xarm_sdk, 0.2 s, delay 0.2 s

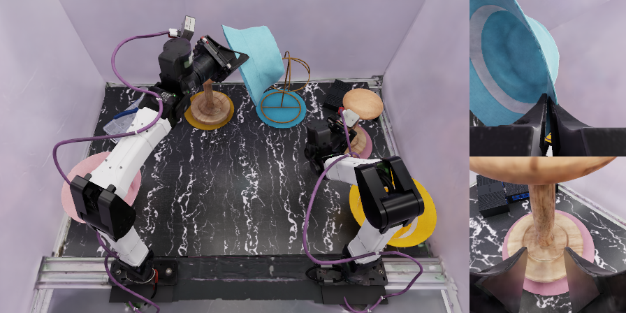R 418 -325 115, 67 -71 -20, -73 -69 0, 45. L 439 10 429, 77 -64 -5, -28 -41 87, 1. Camera -156 16 958, 50 2 -86, 0 -100 -2
right.set_servo_cartesian([418.0, -325.4, 114.7, -178.9, -78.2, -47.8])
right.set_gripper_position(449)
left.set_servo_cartesian([439.4, 10.0, 428.6, 93.3, -29.3, 48.9])
left.set_gripper_position(12)

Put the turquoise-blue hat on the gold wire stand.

right.set_servo_cartesian([401.3, -322.1, 116.3, -195.6, -72.7, -29.7])
right.set_gripper_position(439)
left.set_servo_cartesian([464.2, -31.7, 471.5, 75.3, -19.5, 52.8])
left.set_gripper_position(0)
